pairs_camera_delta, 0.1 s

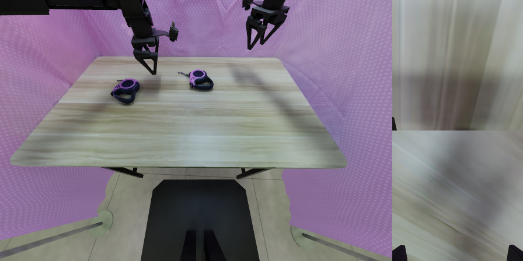R 224 -323 405, -1 50 87, 81 -50 30, 67. L -159 -250 415, 1 51 86, 13 85 -50, 86. Base. Camera 327, 0 -50 -87

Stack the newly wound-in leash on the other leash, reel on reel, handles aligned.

R: position x=+0 y=+0 z=+0 grip=+1 | L: position x=+15 y=-3 z=+1 rotation rx=+0.2 ry=-0.6 rz=-0.9 grip=+1 | base forward=+0 left=+0 turn_left=-0.1
